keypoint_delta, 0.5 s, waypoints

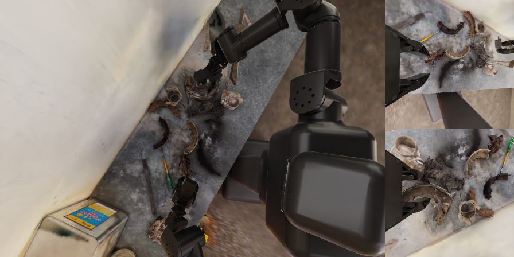R 74 967 391, -18 97 -18, -60 4 80, 40. L -21 913 -115, 20 88 43, 91 0 -42, 51. Camera 1087, 0 99 16, 100 0 0

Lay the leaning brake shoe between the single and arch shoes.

R399504322502507556542502483 L500500500504500498496500502
